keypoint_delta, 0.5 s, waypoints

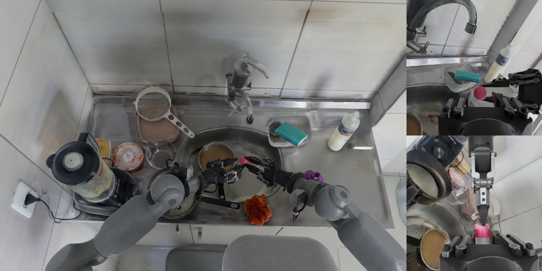R 131 1078 430, -73 39 56, 2 -80 59, 26. L 108 1070 423, 77 39 50, 64 -45 -62, 43. Camera 1435, -1 90 44, 100 1 0

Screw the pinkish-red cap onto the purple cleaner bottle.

R500500500501478516499520485 L511507508473520526528481473
